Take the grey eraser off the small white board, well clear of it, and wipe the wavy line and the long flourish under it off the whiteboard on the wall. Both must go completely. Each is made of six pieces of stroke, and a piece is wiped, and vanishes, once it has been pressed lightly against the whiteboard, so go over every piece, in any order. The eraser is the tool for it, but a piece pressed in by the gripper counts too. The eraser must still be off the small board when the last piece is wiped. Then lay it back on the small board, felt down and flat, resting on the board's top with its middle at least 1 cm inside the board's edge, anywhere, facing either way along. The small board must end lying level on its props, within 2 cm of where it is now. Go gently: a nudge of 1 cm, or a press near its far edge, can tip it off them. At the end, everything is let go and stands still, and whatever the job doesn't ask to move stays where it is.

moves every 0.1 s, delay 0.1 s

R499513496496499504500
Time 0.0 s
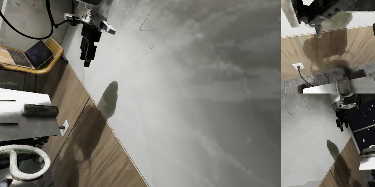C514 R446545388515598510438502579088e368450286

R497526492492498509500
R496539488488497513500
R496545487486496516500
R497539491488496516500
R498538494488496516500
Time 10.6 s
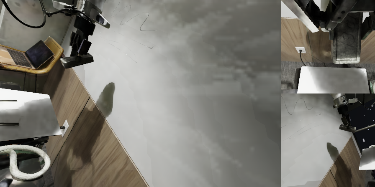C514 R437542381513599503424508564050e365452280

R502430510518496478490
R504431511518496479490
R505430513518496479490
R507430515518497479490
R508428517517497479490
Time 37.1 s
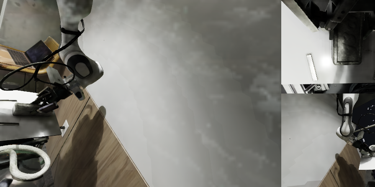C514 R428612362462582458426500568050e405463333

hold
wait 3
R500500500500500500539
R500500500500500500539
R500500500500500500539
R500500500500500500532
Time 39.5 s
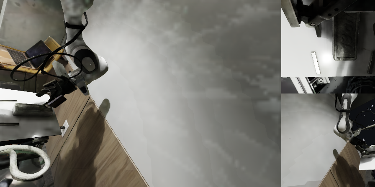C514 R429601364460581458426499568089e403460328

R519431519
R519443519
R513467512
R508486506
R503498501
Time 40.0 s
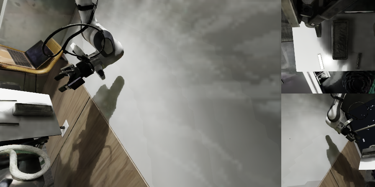C514 R435577371461583459427499568089e399455320

R501502499
R501503499
R501503500
R501503500
R501502501
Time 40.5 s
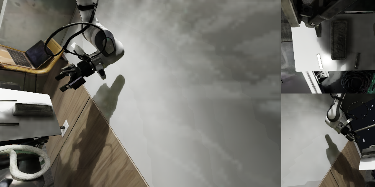C514 R436577371462582458426500568089e399455320

hold
R501500502
R500499502
R500499502
hold
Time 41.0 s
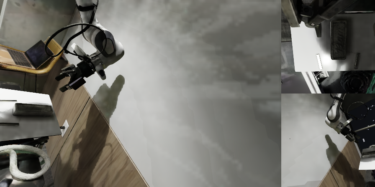C514 R436577371462582458426500568089e399456321

hold
hold
hold
hold
hold
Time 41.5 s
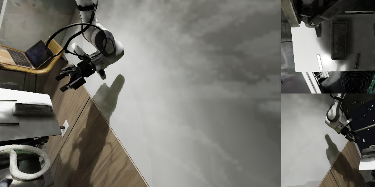C514 R436577371462582458426500568089e399456321

hold
hold
hold
hold
hold
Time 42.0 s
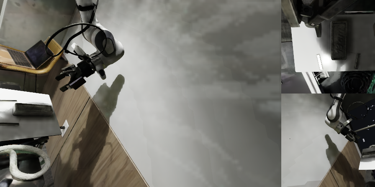C514 R436577371462582458426500568089e399456321

hold
hold
hold
hold
hold
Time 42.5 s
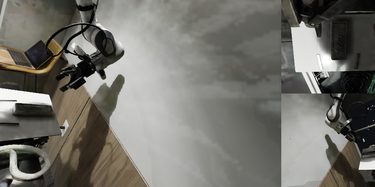C514 R436577371462582458426500568089e399456321

done
